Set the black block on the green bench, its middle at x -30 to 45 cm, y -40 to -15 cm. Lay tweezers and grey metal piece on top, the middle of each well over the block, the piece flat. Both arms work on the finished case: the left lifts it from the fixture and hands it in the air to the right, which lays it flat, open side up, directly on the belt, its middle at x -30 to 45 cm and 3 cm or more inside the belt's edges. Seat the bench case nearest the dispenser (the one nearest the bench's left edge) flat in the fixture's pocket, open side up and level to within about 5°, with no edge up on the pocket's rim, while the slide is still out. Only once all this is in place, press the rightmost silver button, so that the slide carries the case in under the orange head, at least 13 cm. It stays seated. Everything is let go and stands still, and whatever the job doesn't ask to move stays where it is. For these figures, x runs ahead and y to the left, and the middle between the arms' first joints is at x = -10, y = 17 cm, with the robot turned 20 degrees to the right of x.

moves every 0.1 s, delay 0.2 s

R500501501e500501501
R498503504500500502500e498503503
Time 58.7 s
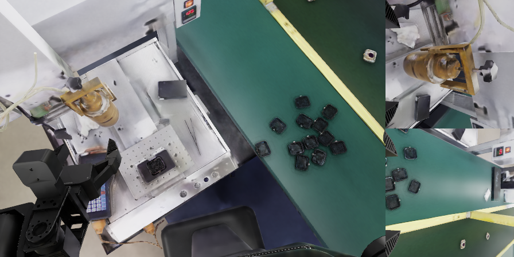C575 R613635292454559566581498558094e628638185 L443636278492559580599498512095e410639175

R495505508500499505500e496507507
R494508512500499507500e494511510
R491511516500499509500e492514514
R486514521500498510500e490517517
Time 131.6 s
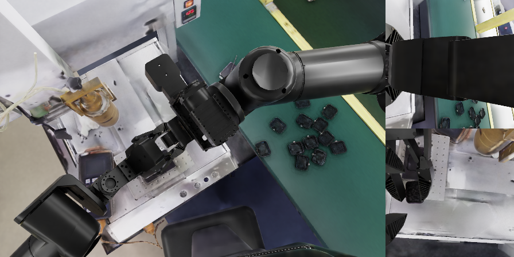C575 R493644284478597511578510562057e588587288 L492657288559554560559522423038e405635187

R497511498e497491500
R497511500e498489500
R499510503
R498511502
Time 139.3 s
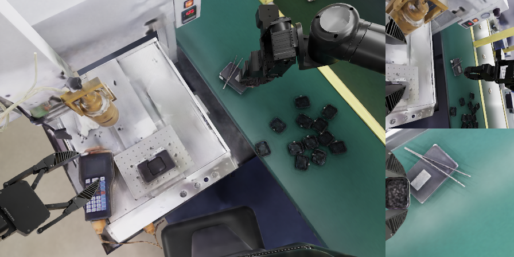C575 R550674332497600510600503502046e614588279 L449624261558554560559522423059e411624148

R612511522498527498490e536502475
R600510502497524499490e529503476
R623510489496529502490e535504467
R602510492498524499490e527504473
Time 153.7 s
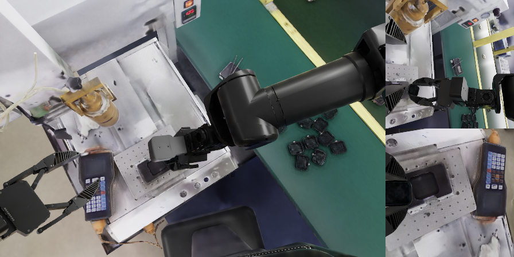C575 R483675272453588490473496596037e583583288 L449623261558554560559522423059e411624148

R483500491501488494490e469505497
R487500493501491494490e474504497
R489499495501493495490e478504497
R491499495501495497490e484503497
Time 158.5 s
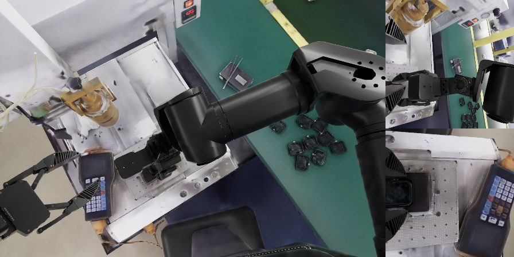C575 R472682266470594483448499586049e564595288 L449623261558554560559522423059e411624148

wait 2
R500488500
R500475500
R512466499
R526466498
R518480499
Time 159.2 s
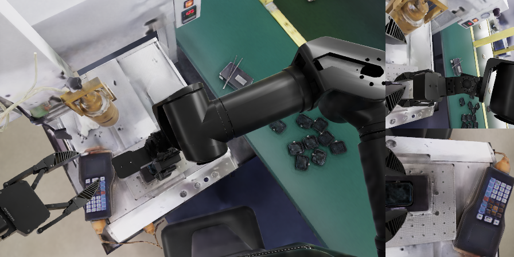C575 R473678266471594482448500586050e564592288 L449623261558554560559522423059e411624148

R504493500
hold
hold
hold
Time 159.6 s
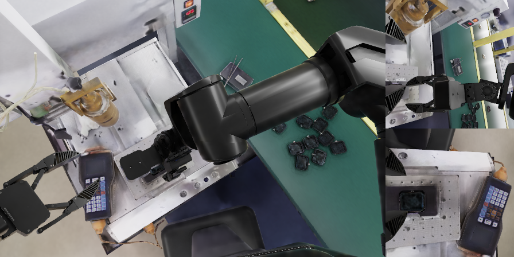C575 R479669265470594483448499585050e571588289 L449623261558554560559522423059e411624148

R500500498e501500500
R498502493499499502500e501501500
R496505485498499504500e502501500
R495508477496499505500e502501500
R494509470494499507500e503502500
R494508466493501508500e504502500
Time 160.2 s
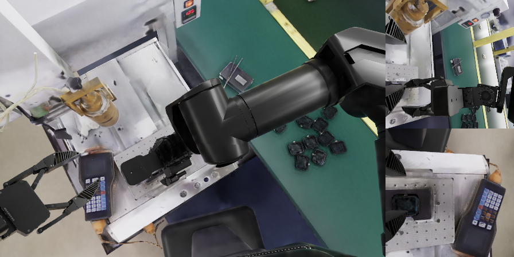C575 R477670261466592481448499585050e571588289 L449623261558554560559522423059e411624148

R495508463492503508500e504502500
R495505463490506508500e504502500
R497503465489510508500e506502501
R497502470489514507500e506502501
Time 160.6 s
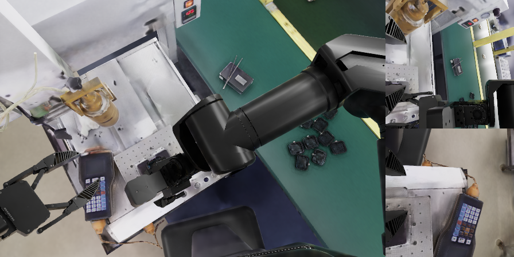C575 R473672246454584473451501587050e573589289 L449623261558554560559522423059e411624148

R500502476488518505500e506503500
R502504487488523503500e507502501
R507507498489526500500e507502500
R513512508491528496500e507502500
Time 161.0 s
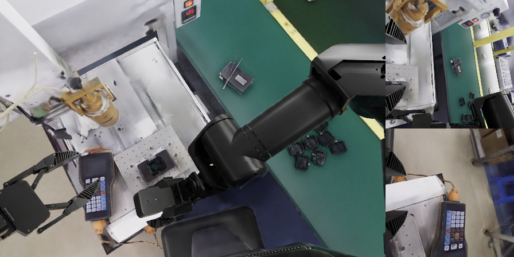C575 R470672236438574473473512595050e575590289 L449623261558554560559522423059e411624148

R520517517492531493500e507503500
R528522524494532490500e507502500
R538526528496532487500e507502500
R545527529497531485500e507502500
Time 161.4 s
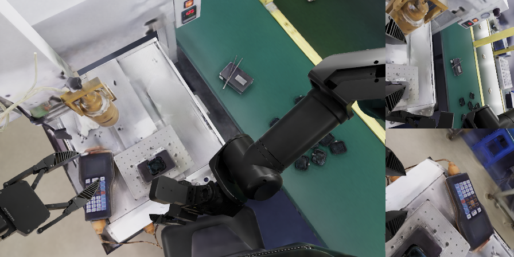C575 R476677241434575493518524595050e578591289 L449623261558554560559522423059e411624148

R552528527498529484500e507502500
R556526525500527483500e506501500
R557523520500524483500e505501500
R552517516500520485500e505500500
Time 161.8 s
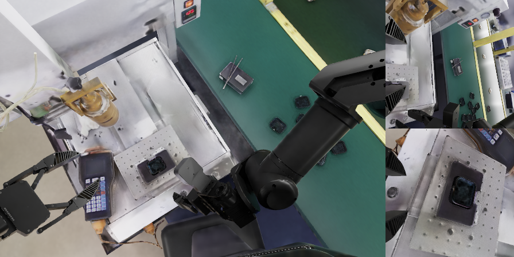C575 R496688253454588516563519576050e581592289 L449623261558554560559522423059e411624148

R545513512501516487500e504500500
R534508508501511490500e503501500
R520505503500506494500e502500500
R508502501500502498500e501500500
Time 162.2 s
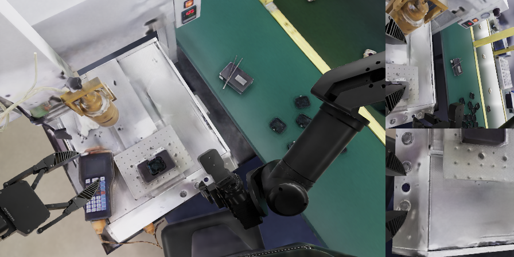C575 R516695259480594526583503555050e582592289 L449623261558554560559522423059e411624148

R502500500
hold
hold
hold
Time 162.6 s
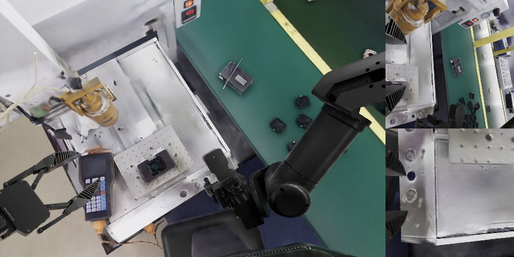C575 R519696259484595526585500552050e583592289 L449623261558554560559522423059e411624148

R500501501500501500460
R500502501500501500460
R500503501500500500460
R500504502500500500477
R500504501500500500491
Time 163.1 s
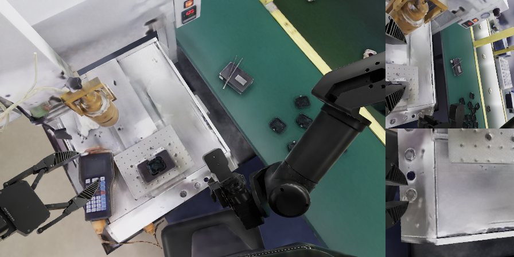C575 R520696259484595526585500552016e583592289 L449623261558554560559522423059e411624148

R499504501
R499504501
R499503501
R500503500
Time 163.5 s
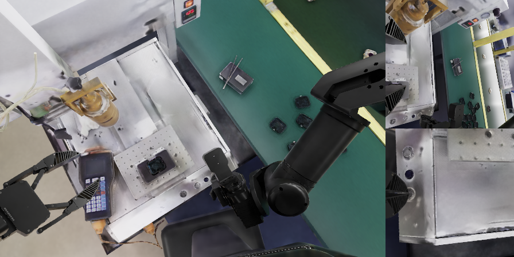C575 R519697260484595527585500552000e582593289 L449623261558554560559522423059e411624148

R500503500
R499503500
R499503500
R499504500
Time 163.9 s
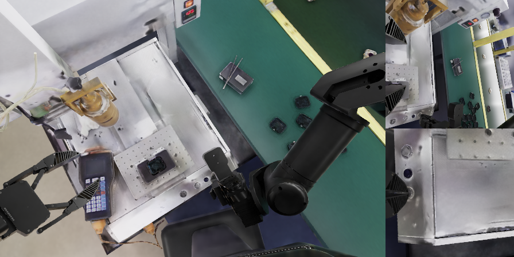C575 R520698260484595527586500552000e582593289 L449623261558554560559522423059e411624148

R499504501
R499504501e503506500
R499504500e503506500
R499503501
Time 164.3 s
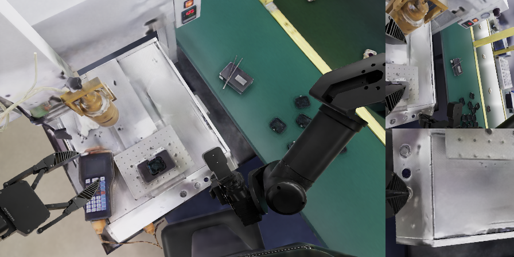C575 R519699261484595527585500552000e582594289 L449623261558554560559522423059e411624148

R498503501
R498503501
R499502501
R499502501
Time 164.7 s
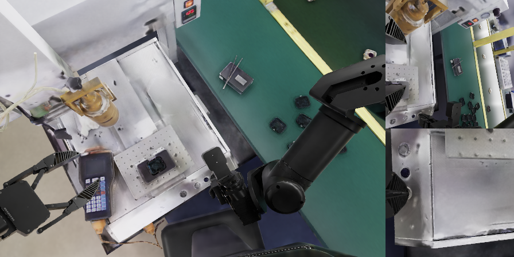C575 R519700261484595527585500552000e583595289 L449623261558554560559522423059e411624148

R499503501
R499504502
R500500500
hold
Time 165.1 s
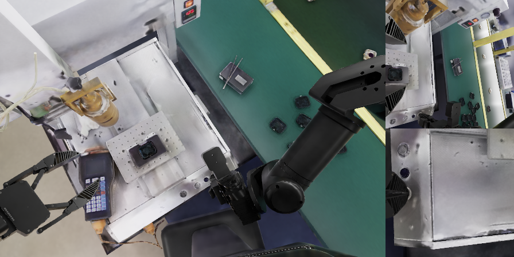C575 R519700261484595526585500552000e583595289 L449623261558554560559522423059e411624148

hold
hold
hold
hold
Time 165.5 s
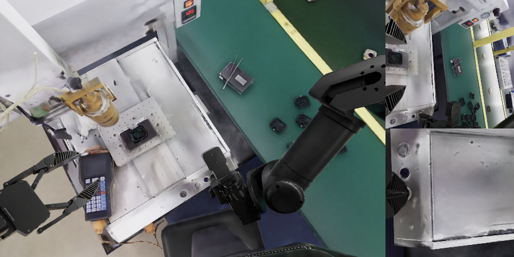C575 R519700261484595526585500552000e583595289 L449623261558554560559522423059e411624148

hold
hold
R502481498500500500540
R505462496500500500540
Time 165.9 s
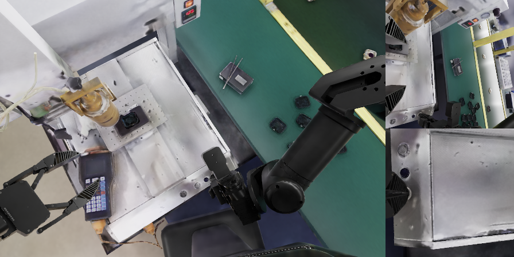C575 R519700261484595526585500552000e583595289 L449623261558554560559522423059e411624148

R508453502500499501540
R512454509500499501540
R513454514501500501532
R513454514501499501521
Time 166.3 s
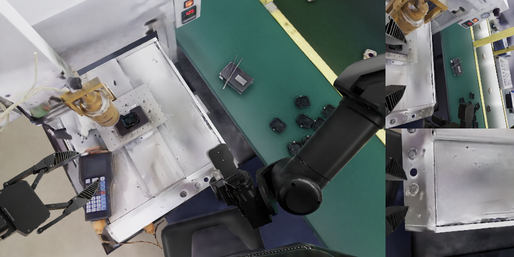C575 R523686261485595526586500552043e590585287 L449623261558554560559522423059e411624148

R506472508501499501509
R499489504
hold
hold
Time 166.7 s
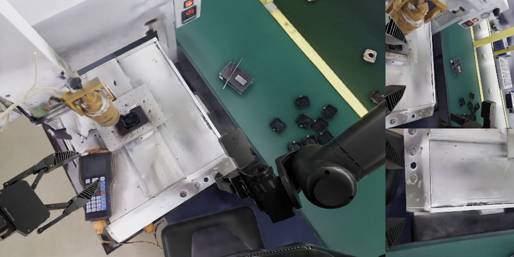C575 R527673265484595526585500552069e603572283 L449623261558554560559522423059e411624148

hold
hold
hold
hold
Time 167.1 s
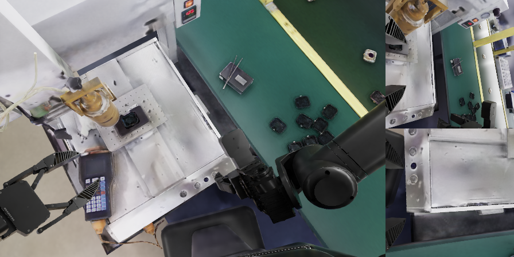C575 R527673265484595526585500552069e603572283 L449623261558554560559522423059e411624148

hold
hold
hold
hold
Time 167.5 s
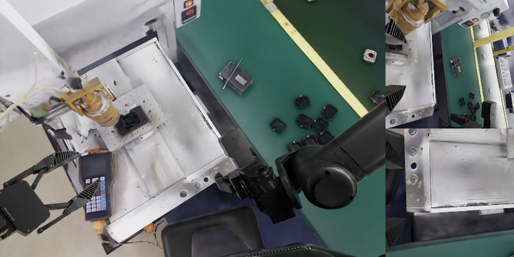C575 R527673265484595526585500552069e603572283 L449623261558554560559522423059e411624148

hold
hold
hold
hold
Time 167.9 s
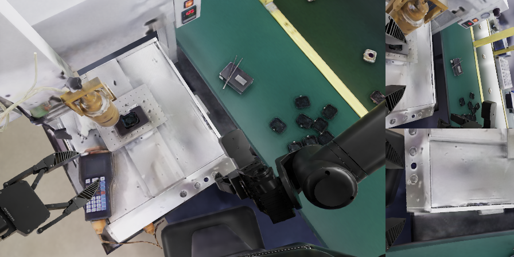C575 R527673265484595526585500552069e603572283 L449623261558554560559522423059e411624148

done
